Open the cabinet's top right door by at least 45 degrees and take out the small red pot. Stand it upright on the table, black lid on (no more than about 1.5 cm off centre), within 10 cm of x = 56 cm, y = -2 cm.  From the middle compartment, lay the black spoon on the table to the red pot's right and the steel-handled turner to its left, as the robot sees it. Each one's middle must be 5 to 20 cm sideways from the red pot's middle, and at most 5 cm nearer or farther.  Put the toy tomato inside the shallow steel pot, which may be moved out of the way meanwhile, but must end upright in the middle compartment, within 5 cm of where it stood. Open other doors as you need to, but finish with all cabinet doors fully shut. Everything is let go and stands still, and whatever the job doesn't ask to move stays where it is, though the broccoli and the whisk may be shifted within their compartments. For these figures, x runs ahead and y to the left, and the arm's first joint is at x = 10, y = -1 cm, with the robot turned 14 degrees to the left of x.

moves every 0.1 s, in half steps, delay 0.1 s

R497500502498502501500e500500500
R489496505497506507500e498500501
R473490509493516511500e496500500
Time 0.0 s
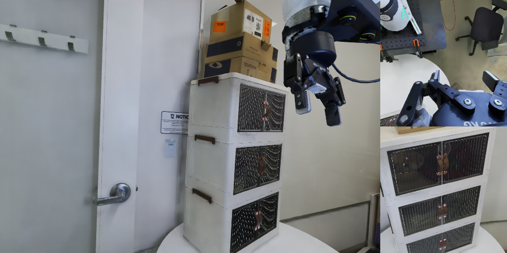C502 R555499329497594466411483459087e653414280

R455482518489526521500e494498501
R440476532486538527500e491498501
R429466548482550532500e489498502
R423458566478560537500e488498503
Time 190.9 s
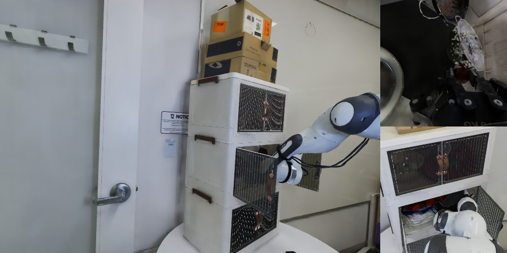C502 R607581522485564575553441561033e629493380

hold
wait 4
R500494493500498493490
R504486488501496486490
R506478482502496480490
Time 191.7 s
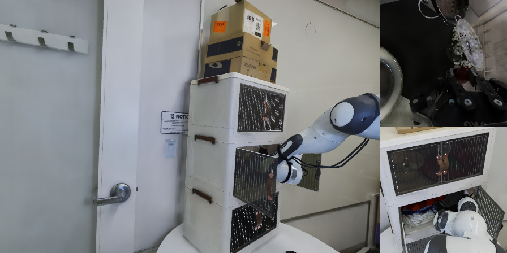C502 R607581522485564575552440561033e629493380

R509470476502496476490
R508464467500498477490
R508456460500500481490
R507450454498500485490
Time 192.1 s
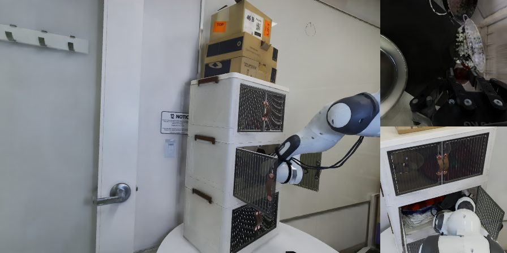C502 R607581521489566575543435563033e626490380

R507444451497500488490
R502442445496502490490
R492444441495504496490
R481448434495508499490
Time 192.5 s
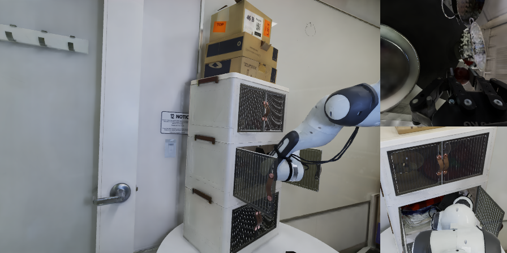C502 R606579516491568573538435566033e622483378

R473452432493510504490
R472456431493510504490
R472456431493512507490
R475458433492514510490
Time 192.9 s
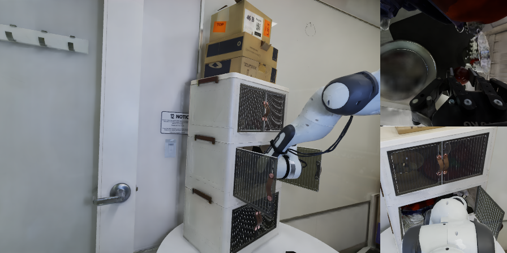C502 R599578509491571569538438569033e618476376

R479462435491518515490
R490462450493516511490
R492466453494516513490
R492468456494516513490
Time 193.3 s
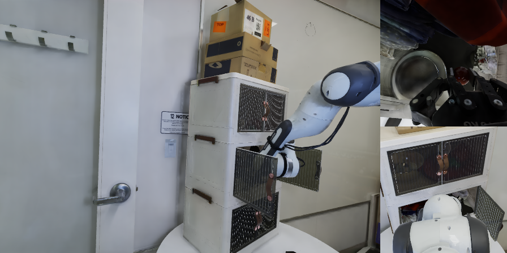C502 R594577503490574567544443569033e614471374

R490470457492516514490
R491468463494514513490
R489472460493512511490
R487476459493512511490
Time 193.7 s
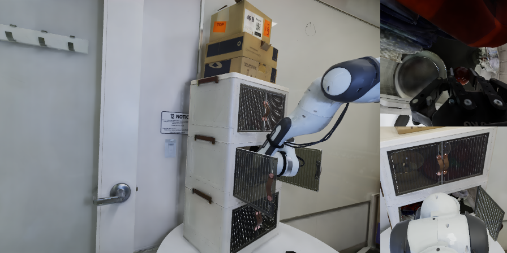C502 R593577501490575566549446569033e614468373

R484478458493512511490
R484480458493512511490
R483482457493512511490
R486484457493510511490
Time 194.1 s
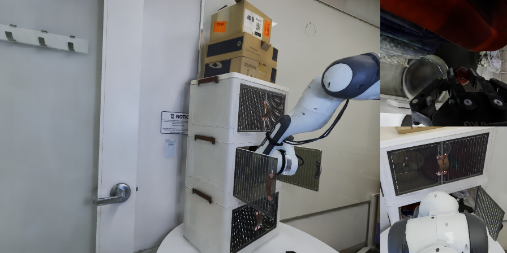C502 R591576499489576564552449568033e613467372

R493482465495510508490
R496482467495508508490
R496482467497508507490
R496482467497508507490
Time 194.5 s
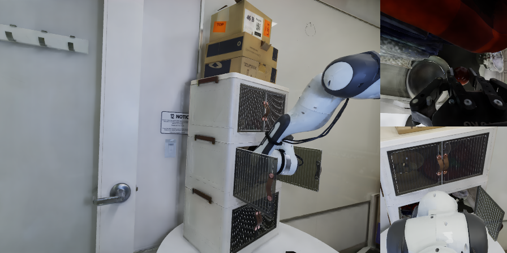C502 R590576498488576564554451568033e613466372

R496482467497508507490
R496484470496506505490
R499490475
R511492487
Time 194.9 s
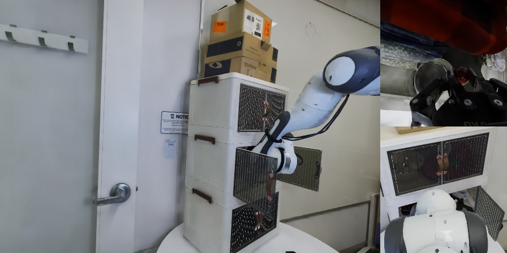C502 R588575495487577563557454568033e613463371

R517498497
R519500505
R514502508
R509502511
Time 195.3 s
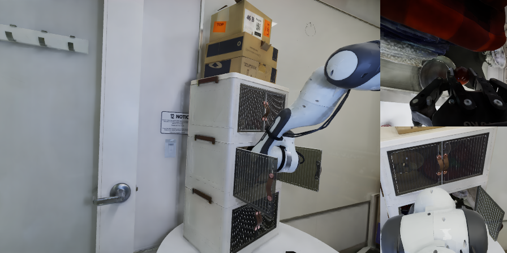C502 R589574493488577562558455568033e612461370

R504502510
R498502508
R498502508
R497502507
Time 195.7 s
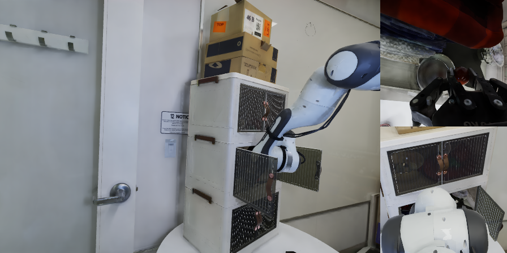C502 R590574493489577562558454567033e613461370

R497504507
R497504507
R497504507
R497504507
R497502507
R497502507
R498500504
hold
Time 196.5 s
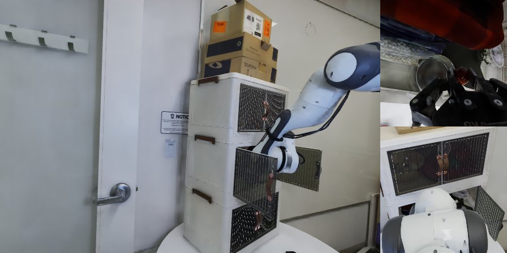C502 R590574494489577563558454567033e612462370

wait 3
R496506493496504505490
R492510486489508509490
R486514481483514515490
R481516476481516519490
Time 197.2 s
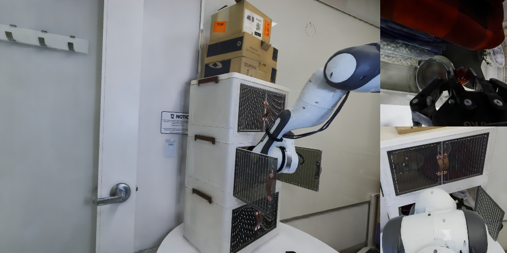C502 R590575494488577562560455567033e612462370

R478514476481518519490
R476516472479516520490
R478516471481512514490
R482514474482512513490
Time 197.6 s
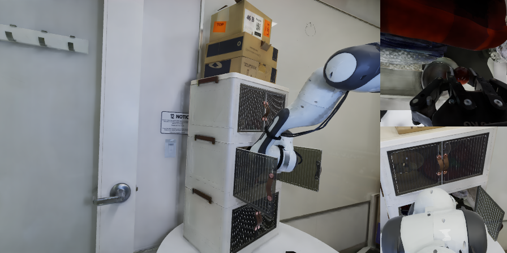C502 R588577492487580558567464564033e612462370

R486512481487512513490
R488512484488510512490
R489514486487510510490
R490512487489506509490
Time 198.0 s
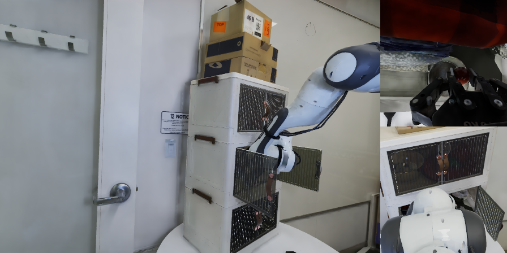C502 R587579490486582555572470563033e612462370

R492508491493506507490
R491506494494504506490
R491504494494504506490
R492504495494502506490
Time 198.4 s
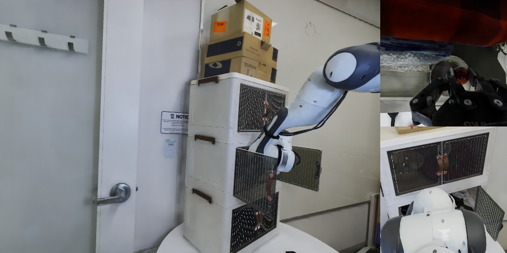C502 R586579490486583554573472562033e612462370

R492504495493502504490
R495502496
hold
hold
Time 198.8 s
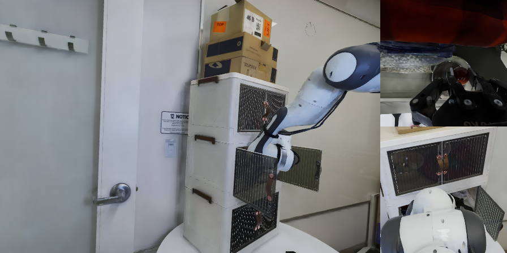C502 R586580489485584552574475562033e612462370

hold
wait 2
R507498503
R514498508
R520498514502500499490
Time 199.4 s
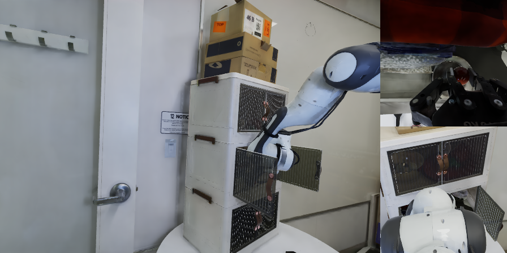C502 R586580489485584552574475562033e612462370

R525500518
R525502518
R523504519501498497490
R520504518
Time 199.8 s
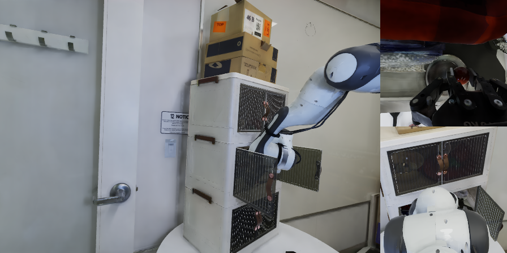C502 R589579491485584552575475561033e613462371

R519504519
R518506517
R518506517502498496490
R517506516
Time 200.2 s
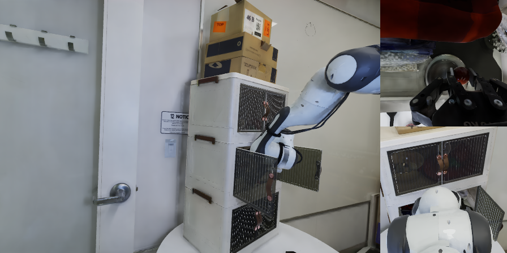C502 R591579493486584552575475561033e614463371

R517506516
R513506513
R511506510
R507504507
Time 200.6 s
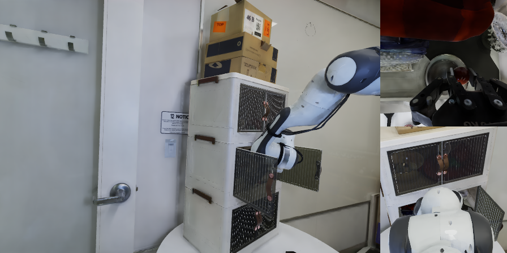C502 R593580494486584552575475561033e615464372

R506504506
R503504505
R505504504
R505504504
R505504504
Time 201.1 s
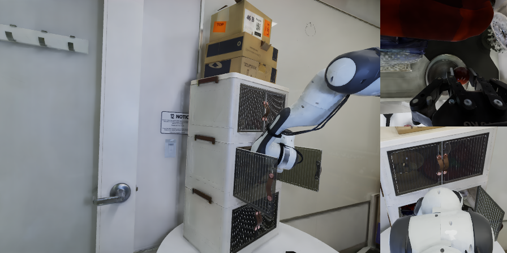C502 R593580495486584553575474561033e615464372

R504502502
hold
hold
hold
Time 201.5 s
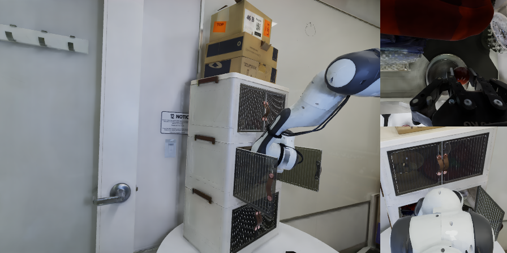C502 R594580495486584553574473562033e615464372

hold
R500502500500502500514
R500502500500502500513
R500502500500502500513
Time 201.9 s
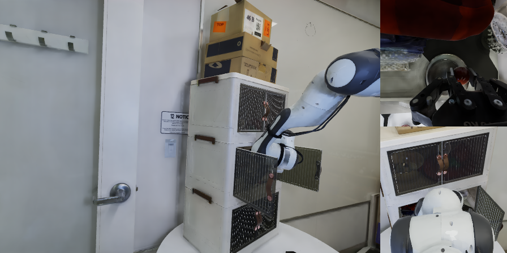C502 R594580495486584553574473562037e615465372

R500500500500502500505
R498496501
R497494502
R496496500
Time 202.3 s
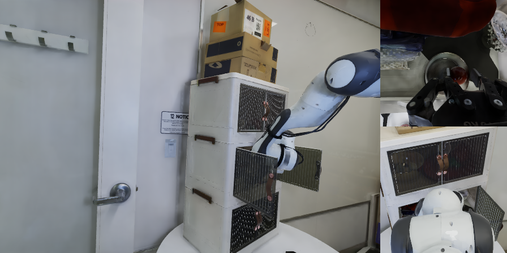C502 R594581495487584553574473562046e615465372

R497498499
hold
hold
hold
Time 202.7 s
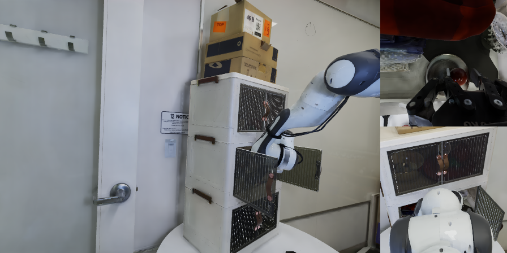C502 R594580496487584553574473562046e615465372

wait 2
R500490493505490490500
R501480486510482478500
R502474485515472467500
R504470479518468461500
